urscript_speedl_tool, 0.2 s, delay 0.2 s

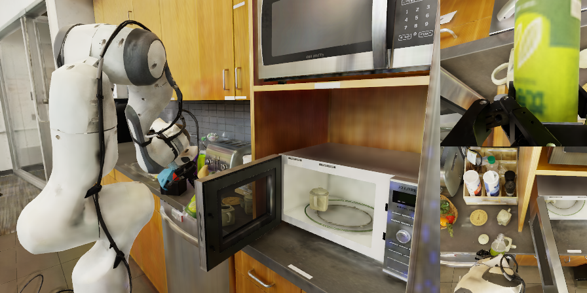R -68 383 1003, 51 84 18, -32 0 95, 61. Camera 504, -1 19 98, 100 4 0

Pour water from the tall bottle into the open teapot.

speedl(in_tool([0.002, -0.001, -0.001, 0.01, 0.01, 0.00]), a=5)
rq_move(192)
